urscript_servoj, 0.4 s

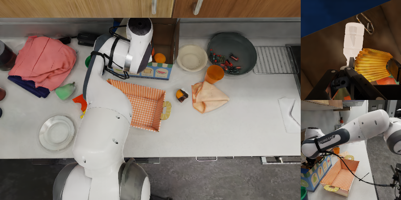R joints 17 71 -14 -43 24 131 105, 860 190 56, 29 17 -94, 94 -25 25, 59. Camera 416 -4 795, 29 9 -95, 30 -96 1
servoj([0.2991, 1.2358, -0.2424, -0.7502, 0.4169, 2.2795, 1.8351])
rq_move(85)

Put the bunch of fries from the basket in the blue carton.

servoj([0.3037, 1.2302, -0.2457, -0.7620, 0.4180, 2.2831, 1.8350])
rq_move(187)
